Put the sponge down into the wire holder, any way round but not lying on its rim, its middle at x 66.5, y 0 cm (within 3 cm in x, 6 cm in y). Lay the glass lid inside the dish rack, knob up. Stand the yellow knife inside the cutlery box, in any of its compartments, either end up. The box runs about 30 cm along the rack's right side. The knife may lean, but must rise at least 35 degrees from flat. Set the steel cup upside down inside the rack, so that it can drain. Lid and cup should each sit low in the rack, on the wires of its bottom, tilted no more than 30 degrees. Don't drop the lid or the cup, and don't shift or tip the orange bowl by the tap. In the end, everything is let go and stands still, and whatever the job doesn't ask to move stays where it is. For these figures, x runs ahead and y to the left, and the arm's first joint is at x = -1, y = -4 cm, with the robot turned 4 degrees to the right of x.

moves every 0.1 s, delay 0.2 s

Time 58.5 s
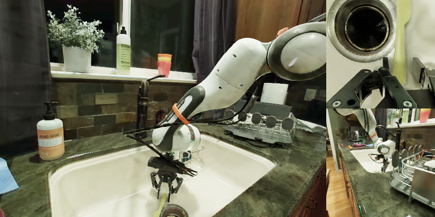C511 R509626395494598479404500528041e576483347

hold
hold
hold
hold
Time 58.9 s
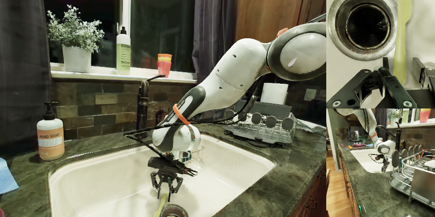C511 R510626396495598480404501527041e576483347

R499500500500500500460
R499500500500500500460
R500500500500500500460
R500500500500500500469
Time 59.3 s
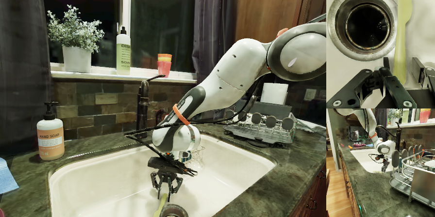C511 R510626396495598480404501527035e576483347

R500500500500500500478
R500500500500500500481
R500500500500500500481
R500500500500500500481
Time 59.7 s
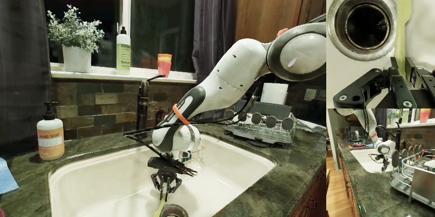C511 R509626396495598480404500527019e576483347

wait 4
R500485500501499500490
R500470500502498500490
R509449504505496499490
R519431507506495499490
R537421511507493498490
R551417512508493498490
R561417512508491498490
